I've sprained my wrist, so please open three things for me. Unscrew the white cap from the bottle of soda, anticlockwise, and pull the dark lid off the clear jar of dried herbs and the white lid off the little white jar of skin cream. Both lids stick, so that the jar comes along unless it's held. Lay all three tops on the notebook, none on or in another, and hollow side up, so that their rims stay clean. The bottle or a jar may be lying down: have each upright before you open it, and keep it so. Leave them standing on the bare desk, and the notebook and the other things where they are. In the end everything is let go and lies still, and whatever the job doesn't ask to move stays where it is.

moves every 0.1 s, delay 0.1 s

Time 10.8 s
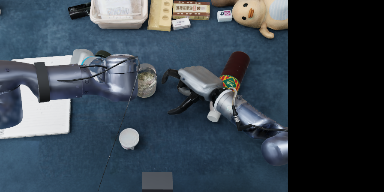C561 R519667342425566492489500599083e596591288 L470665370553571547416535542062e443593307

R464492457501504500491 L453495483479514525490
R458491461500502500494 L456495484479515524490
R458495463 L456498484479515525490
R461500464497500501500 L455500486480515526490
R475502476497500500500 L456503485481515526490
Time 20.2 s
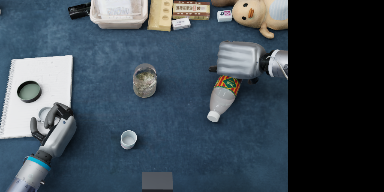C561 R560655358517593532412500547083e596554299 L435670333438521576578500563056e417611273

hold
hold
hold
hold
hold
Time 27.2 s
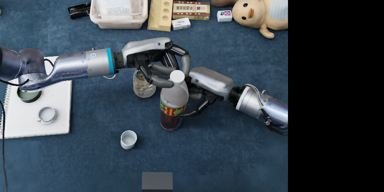C561 R520653332416539463459498591059e593585295 L518623330564500423577500564027e432576312

R501503499
R501503499
R501502500
R501502500
R501502499
R501502499
R501502500
R501502500
R501502499500505499490 L500500501500495500490
R501501499500510499490 L500500501500490500490
R501501499499518500490 L499500503498482500490
R500501498499522500490 L499499503498477500490
R500501498497524501490 L498500503497475499490
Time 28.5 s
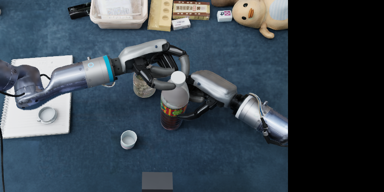C561 R521653331411541479475496597059e597586290 L518623329576502435565498576027e427575310

R500502498497525502490 L498500504497475499490
R500501497498525502490 L499499503497475498490
R499501498498525502490 L498498503496475498490
R499501498498524502490 L498495504496476498490
R499501498498523502490 L498493503497477497490
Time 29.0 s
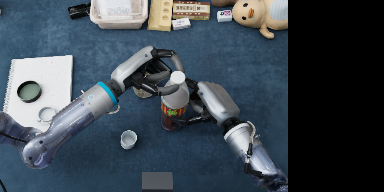C561 R521654330410541518518496598059e599598277 L518623329596503472528499596027e417585302

R499501499498515502490 L498487503498485497490
R499501500498507502490 L498481503498492497490
R501501501499503501490 L499482503500496499490
L498486504
L498492503
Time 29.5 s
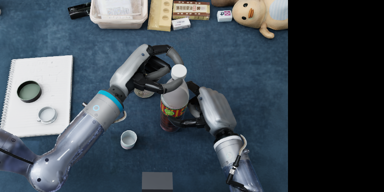C561 R521654329414540532534498594059e594607270 L518617329599501490510500599027e418593297

L499496503
L499499502
L499499502
L499499502
L499499502
L499499501
hold
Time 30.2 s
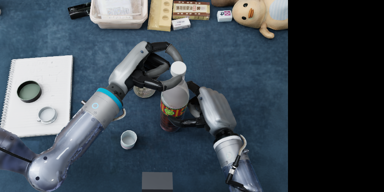C561 R521654329414540533535499594059e594607270 L518616330600501491509500600027e418592298

hold
hold
R500500501500500500528 L491501506502500506490
R500500501500500500528 L482502512505500514490
R501500500500500500529 L469505521509500524490
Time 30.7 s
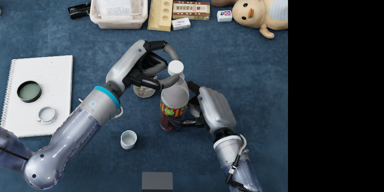C561 R521654329414540533535499594067e594607270 L515616331599507491509498600027e416588298

R501497500501500500512 L462508524510500530490
R511497496501500500506 L458514526511499533490
R521498492 L459518524510499534490
R530498490500500500506 L460523523509498534490
R533496488501500500506 L461526521509499533490
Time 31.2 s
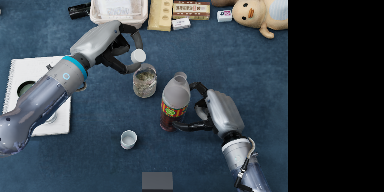C561 R527654327414540533535499594083e598605268 L495623343579561499513485598027e411567303

R534491488501500499511 L462529520509499533490
R532486488500500499510 L461530521509498533490
R525486491500500500506 L463530519508498533490
R519489493 L463531518507499533490
R510494496 L463529519507499533490
